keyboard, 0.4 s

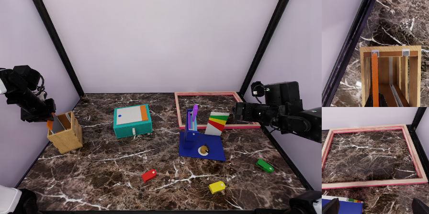R 345 382 426, 2 57 82, 100 4 -5, 91. L -474 418 416, -14 94 31, 90 -1 44, 5. Camera 581, -1 65 76, 100 1 0

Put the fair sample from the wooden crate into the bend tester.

L> r55 s1 x5
